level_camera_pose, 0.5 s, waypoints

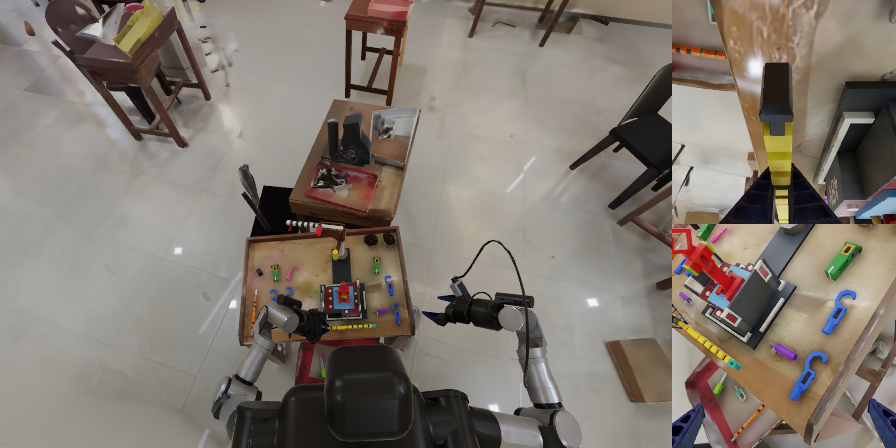R 319 1111 304, -68 63 38, 70 39 60, 103. L -57 1286 260, 49 87 3, -6 0 100, 10. Camera 1338, -2 87 50, 100 2 0
R580778326432563538570539560103 L486822315549587503494500600010

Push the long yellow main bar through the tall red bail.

R570780327440569540576536553049 L483815312549587503494500600000
